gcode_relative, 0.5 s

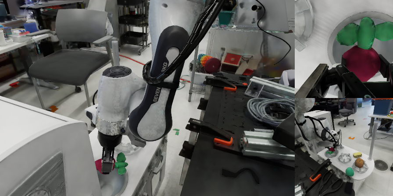R 600 187 57, 15 10 -98, -52 86 0, 54. Camera 291 522 598, 36 -76 -54, -90 -43 0

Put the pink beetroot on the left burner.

G91 G1 X23.4 Y-122.6 Z9.4 A3.2 B-5.8 C-0.1 S13.6
